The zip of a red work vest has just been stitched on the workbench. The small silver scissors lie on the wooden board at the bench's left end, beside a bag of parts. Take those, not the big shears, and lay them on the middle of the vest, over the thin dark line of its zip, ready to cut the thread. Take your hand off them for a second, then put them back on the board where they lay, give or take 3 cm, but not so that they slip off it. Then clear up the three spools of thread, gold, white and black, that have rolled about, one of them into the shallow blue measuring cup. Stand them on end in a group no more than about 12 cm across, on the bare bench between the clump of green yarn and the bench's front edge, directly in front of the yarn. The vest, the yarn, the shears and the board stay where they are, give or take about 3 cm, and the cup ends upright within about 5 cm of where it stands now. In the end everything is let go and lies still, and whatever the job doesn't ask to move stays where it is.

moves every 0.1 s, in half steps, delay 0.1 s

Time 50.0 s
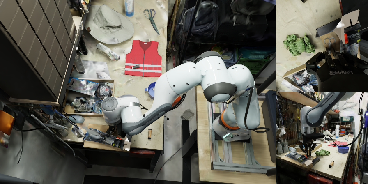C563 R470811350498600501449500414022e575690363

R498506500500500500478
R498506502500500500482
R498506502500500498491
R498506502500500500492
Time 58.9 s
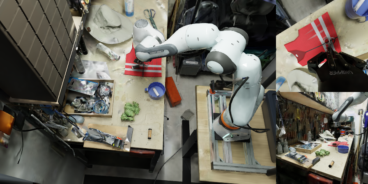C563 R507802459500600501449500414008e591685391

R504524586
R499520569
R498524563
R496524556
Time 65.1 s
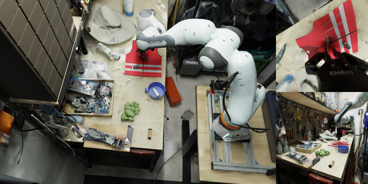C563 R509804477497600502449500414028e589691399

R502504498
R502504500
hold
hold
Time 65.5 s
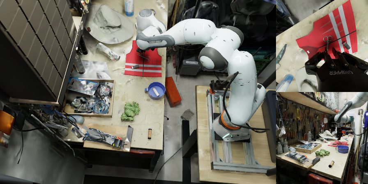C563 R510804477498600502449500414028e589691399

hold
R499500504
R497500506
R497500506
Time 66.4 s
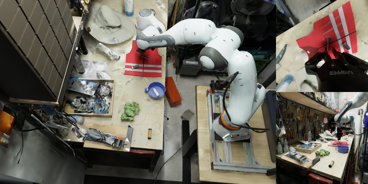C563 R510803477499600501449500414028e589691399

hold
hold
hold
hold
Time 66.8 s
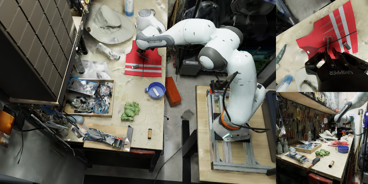C563 R510804477499600501449500414028e589691399

hold
hold
hold
hold
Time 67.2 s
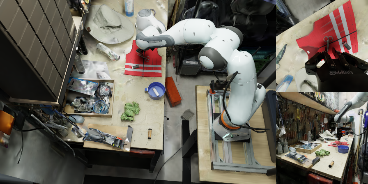C563 R510804477499600501449500414028e589691399

hold
hold
hold
hold
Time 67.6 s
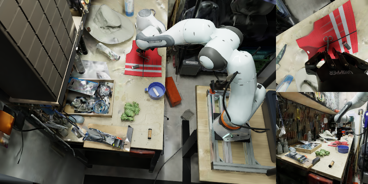C563 R510804477499600501449500414028e589691399

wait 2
R500502500
R498504502
R497508504
R495514503
R495514505
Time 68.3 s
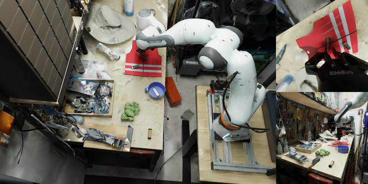C563 R510804477499600501449500414028e589691399

R491518506500502502494
R488520508500502502494
R488518510
R486520512
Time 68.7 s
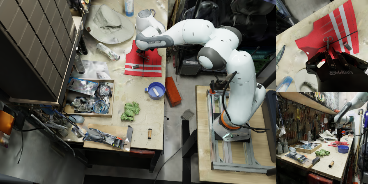C563 R510806477499600501449500414022e588692400

R486522512
R486518512
R486520510
R486520510
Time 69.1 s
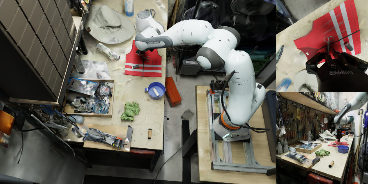C563 R509809478500600500449500414022e587694401

R488520510
R488522510
R488522508
R488520508
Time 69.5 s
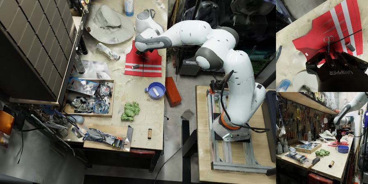C563 R509811478500600500449500414022e586695401

R488520508
R490520508
R490520508
R491520506
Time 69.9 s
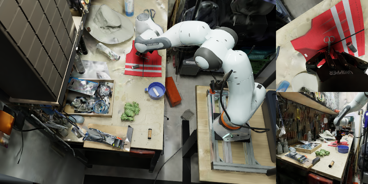C563 R509813478500600500449500414022e586696402

R491520506
R491520506
R491522506
R491526506
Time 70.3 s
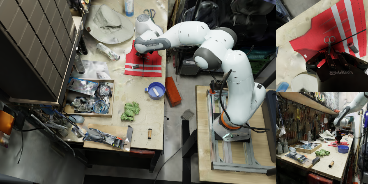C563 R509815478500600500449500414022e585696402

R491530506
R491536506
R491540506
R500500500500500500500
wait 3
R500504500
R500506500
R500506500500500500478
R500506500500500500478
R500508500500500500482
R502508500500500500492
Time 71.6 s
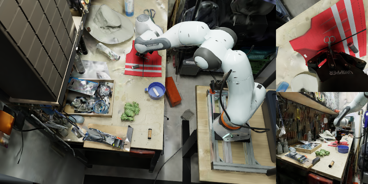C563 R509815478500600500449500414008e585696402

R502506500500500500492
R502506500500500500492
R502506500
R502506500
R502506500
R502506500
R502506500
R502506500
R502506500
R500506500
R502506500
R500506500
R500506500
R502506500
R502504500
R500502500
R500496500
R500490500
R502480500
R502470500
R502458500
R502444500
R502434498
R503430496
R503436496
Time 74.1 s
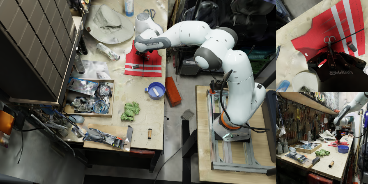C563 R508811478500600500448500414008e586695402

R503446496
R505458497
R505466497
R505470497
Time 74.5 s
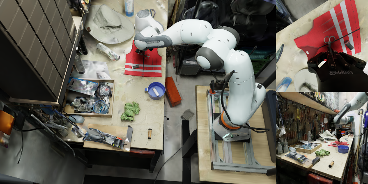C563 R508808478500600500448500414008e587694401

R505472497
R503472496
R503474496
R503480496
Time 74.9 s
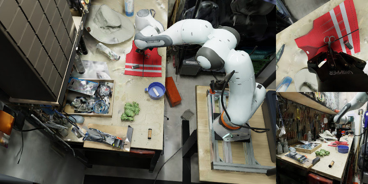C563 R509805478500600500448500414008e587693401

R502490498
hold
R502504498
R500506498
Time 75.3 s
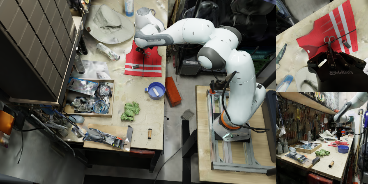C563 R509803478500600500448500414008e588692400

R500506498
R500506498
R500506500
R500504500
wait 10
R495500495
R494500489
R491496474
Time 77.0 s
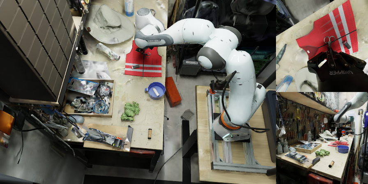C563 R509804478500600500449500414008e588692400

R489494461
R483488440500498500492
R482482421
R481476407500496500492
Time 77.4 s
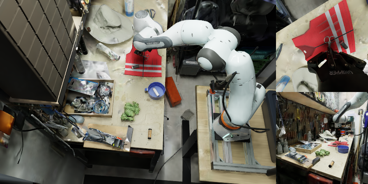C563 R506805473500600500450500414008e587692398

R480474399
R490474415
R491476415500498500492
R492478413
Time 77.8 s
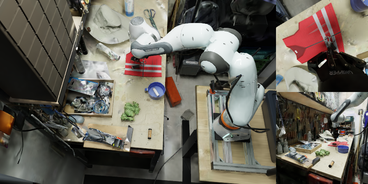C563 R501803460500600500452500412008e587689393

R491480417
R488482410500498502492
R487480408
R488480410502498500492
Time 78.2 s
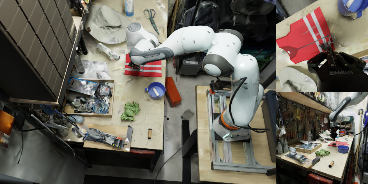C563 R497802448500600500453500412008e588686389

R489480408502498500492
R487480406
R488480410500498500492
R486482410
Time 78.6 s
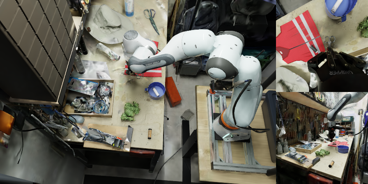C563 R493800433500600500455500411008e589684384

R486482410500498500492
R488482414500498500492
R486482412500496500492
R486484412
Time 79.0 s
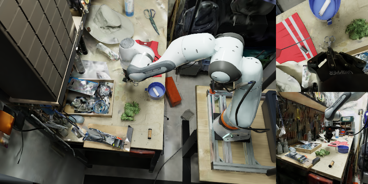C563 R489800421500600500457500410008e589683380

R486484414
R486486412502498500492
R486486412
R487486416502498500492
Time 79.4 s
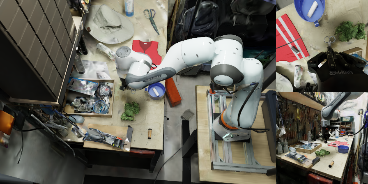C563 R484799406500600500459500409008e588682376

R486486414500498500492
R484488414500498500492
R485488418500498500492
R481488417500498500492
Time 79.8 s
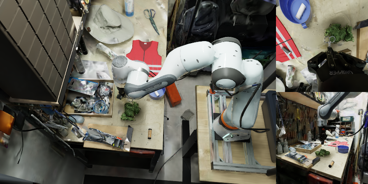C563 R481799394500600500461500408008e587682374

R479488415500498500492
R478488421500498500492
R475490418500498500492
R469492417500498500492
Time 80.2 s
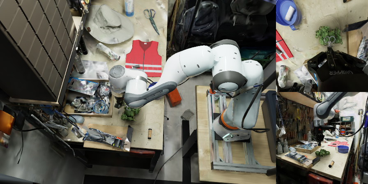C563 R478798381500600500463500407008e586682370

R468496423
R466502420500498498492
R464508420
R466508431500498498492
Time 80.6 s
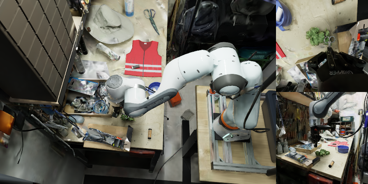C563 R475798368499600500464500407008e585683367

R466514431
R468518433501498496492
R473516450
R476522455
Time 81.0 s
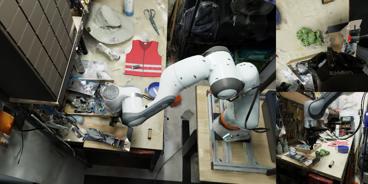C563 R472800357499600501466500406008e581685365

R478522463
R479520472
R482520478
R483520483
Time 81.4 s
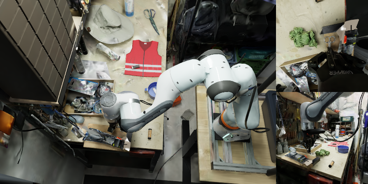C563 R470805351500600501467501406008e577688364

R484520487
R484514489
R485512493
R487512493
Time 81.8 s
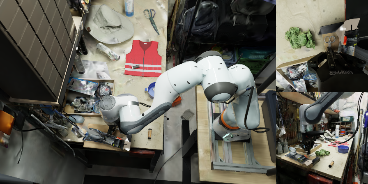C563 R469808350500600501467501406008e576689363

R487510495
R487510495
R489510496
R489506496
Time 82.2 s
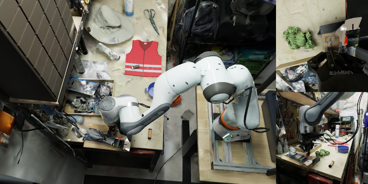C563 R469810350500600501467501406008e575690363

R489504496
R489502496
R488500498
R488498498
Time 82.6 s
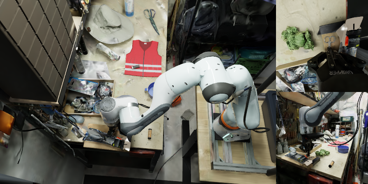C563 R469811349500600501467501406008e574691363

R488498498
R488498498
R488498498
R490498498
R494498497
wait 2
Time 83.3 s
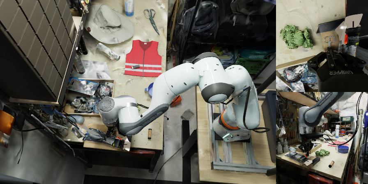C563 R467811349499600501466500406008e574692363

R504498501
R506498501
R504498501
R504498501
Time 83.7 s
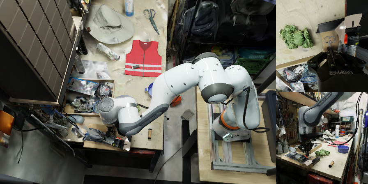C563 R467811349500600501466501406008e573692363

hold
hold
hold
R502498500498500502523
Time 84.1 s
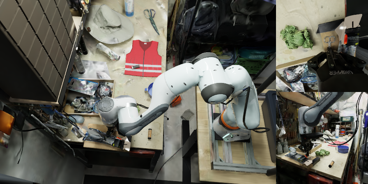C563 R468811349500600501466501406008e573692363

R502498500498500502523
R502498500498500502522
R502498500498500502511
hold
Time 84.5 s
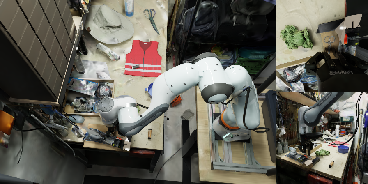C563 R468811349500600501466501406031e573692363

hold
hold
hold
hold
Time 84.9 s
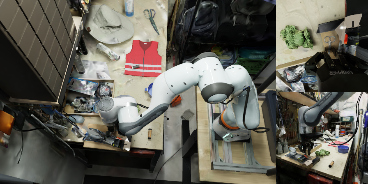C563 R467811349500600500466500406031e573692364

hold
R504500499
R504500499
R504490499
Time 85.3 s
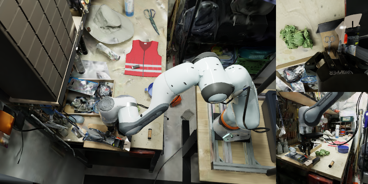C563 R467810349500600500465500406031e574691364

R502480500
R504456511500496500500
R508436522500494500500
R523428561500488502500
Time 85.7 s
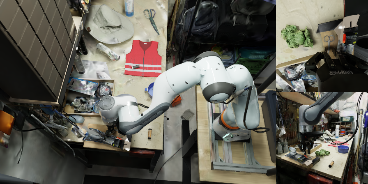C563 R467807349498600500466499406031e575690364

R536428592499482506500
R551442632499476508500
R558456655498472512500
R562470666497468514500
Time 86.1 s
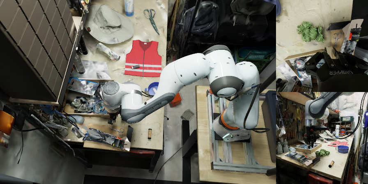C563 R471796367494600498477496403031e584683368

R562480666497468516500
R561488662499466518500
R558492659499466518500
R554496659501466518500
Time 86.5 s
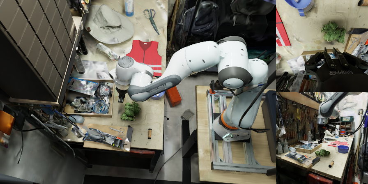C563 R479794391487599495491494401031e593679373

R551498660500466520500
R547502661502464521500
R547506663502464521500
R542514665504466521507
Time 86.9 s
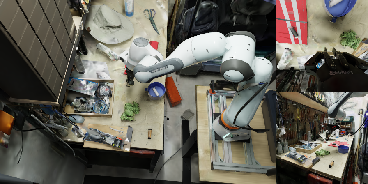C563 R488794417478597491509493401031e598677379

R539520664504466521507
R530530656505468519505
R521538648505470519500
R502534618503476515500
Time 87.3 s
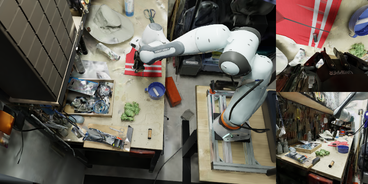C563 R498796442470595489525497403038e601678386

R489530592502480513500
R474520552500486508500
R467510526499490506500
R466504510497494504500
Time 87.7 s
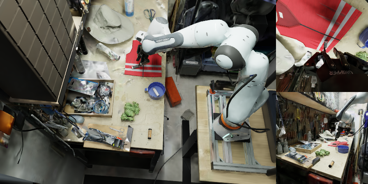C563 R502800455466593489533500405038e600681392

R468502506
R472502507
R474504507
R478504508
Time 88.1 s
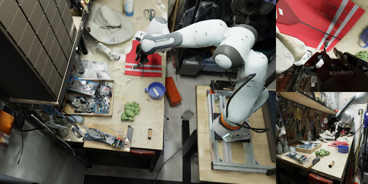C563 R500800455465593488534501406038e599682393

R485504505
R491502502
hold
hold
